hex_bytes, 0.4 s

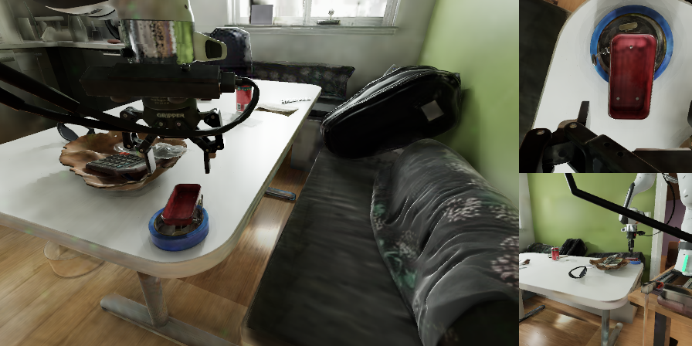R -127 213 368, 0 100 0, -100 0 -4, 89. Camera 307, 1 50 87, 100 -3 0

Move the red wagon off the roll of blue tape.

7FB7F39997FC7F480533C
